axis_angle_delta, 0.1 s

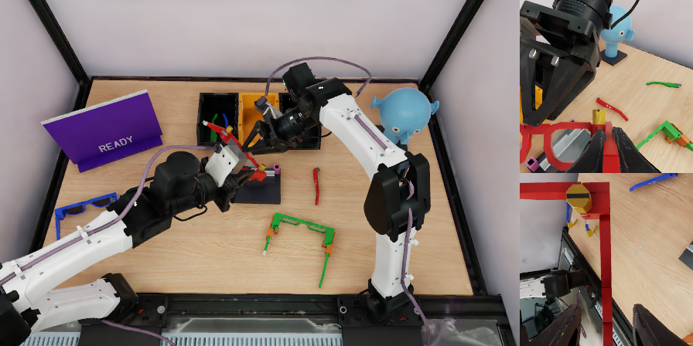R 322 5 231, -19 79 -59, 32 -52 -79, 35. L 233 12 275, 53 -77 -35, -81 -58 4, 6. Camera -164 -6 964, 50 -1 -87, 0 -100 1

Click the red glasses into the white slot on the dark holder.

right position: 0.2 0.5 -0.1; rotation: 0.29 -0.79 -0.53 1.0; gripper: 3.5
left gripper: 0.0
